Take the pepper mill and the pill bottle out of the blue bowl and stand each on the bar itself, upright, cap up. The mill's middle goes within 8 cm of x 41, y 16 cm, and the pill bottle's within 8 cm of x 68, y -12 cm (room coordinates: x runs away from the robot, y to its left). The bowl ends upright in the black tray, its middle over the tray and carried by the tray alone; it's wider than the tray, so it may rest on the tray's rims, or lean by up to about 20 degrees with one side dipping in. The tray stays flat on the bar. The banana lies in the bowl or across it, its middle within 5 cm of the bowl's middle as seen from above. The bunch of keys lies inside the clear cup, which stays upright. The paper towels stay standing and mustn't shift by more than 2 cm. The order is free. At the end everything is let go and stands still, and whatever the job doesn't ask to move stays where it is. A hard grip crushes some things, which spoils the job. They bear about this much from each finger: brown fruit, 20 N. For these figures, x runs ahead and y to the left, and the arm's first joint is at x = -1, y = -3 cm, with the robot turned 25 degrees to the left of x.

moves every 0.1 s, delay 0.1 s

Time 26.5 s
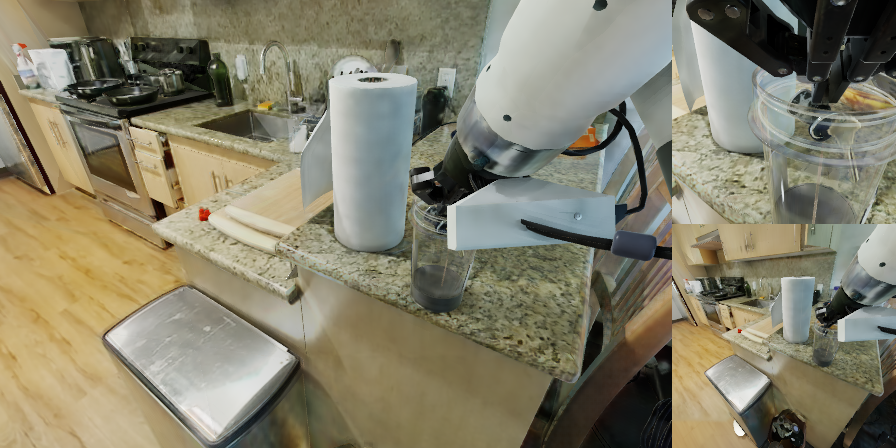C531 R537559358498577564400500497007e646468284

R500500500500500500509
R500500500500500500508
hold
hold
hold
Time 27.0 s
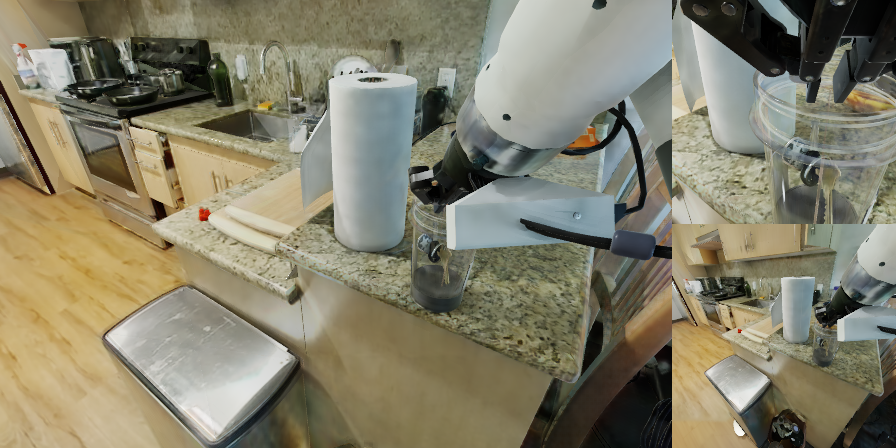C531 R537559358498577564400500497016e647468284

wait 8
R500487500
R500474500
R507459509499498499500
R517449516498496497500
R527460525496493496500
R533475530495491496500
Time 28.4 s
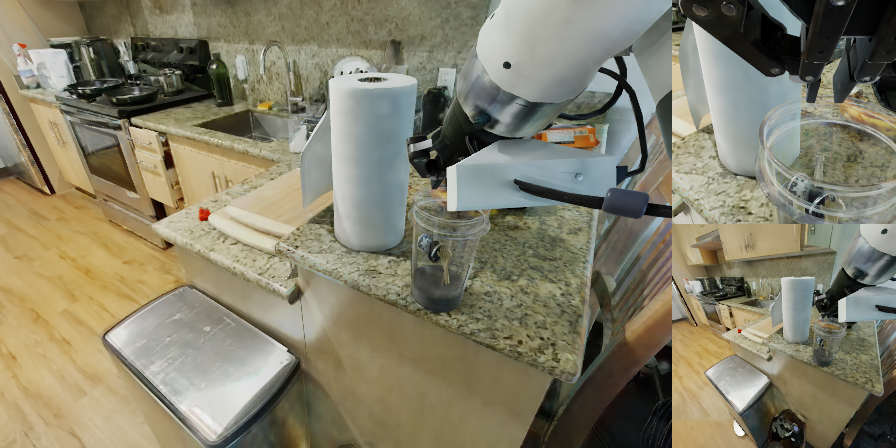C531 R537547364495577564400499494016e649468283

R535491532494489496500
R527500521495490497500
R527504520495490497500
R527504520494489497500
R530503525494488497500
